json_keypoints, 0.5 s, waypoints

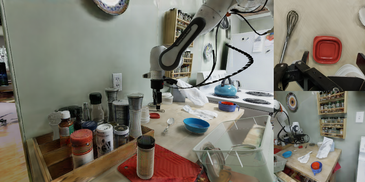R 543 189 62, -2 0 -100, -78 63 2, 86. Camera 54 784 307, 73 -65 -19, -66 -75 1
{"arm": {"points": [545.9, 189.5, 182.0, 584.2, 156.3, 61.1, 502.1, 222.6, 63.0]}}

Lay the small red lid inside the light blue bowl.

{"arm": {"points": [552.6, 197.3, 168.5, 592.3, 162.9, 48.5, 511.3, 230.4, 48.6]}}
